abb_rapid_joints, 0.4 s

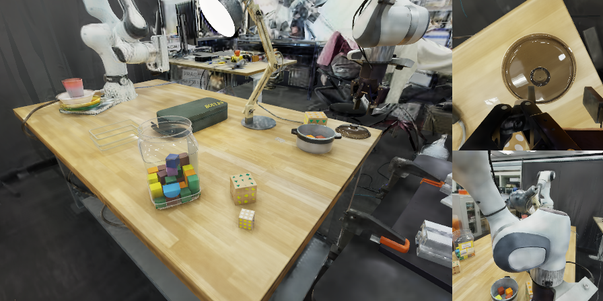R joints -47 28 3 -125 -3 152 -109, 394 -391 102, -2 -1 -100, -91 41 1, 56. Camera 115 524 395, 65 -58 -49, -67 -74 -2
MoveAbsJ [-47.5,28.2,2.8,-124.7,-3.3,152.4,-109.0], vmax, fine, tool0;
g_MoveTo 55.9;

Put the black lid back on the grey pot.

MoveAbsJ [-48.0,30.3,3.7,-122.2,-1.5,152.0,-110.9], vmax, fine, tool0;
g_MoveTo 56.2;
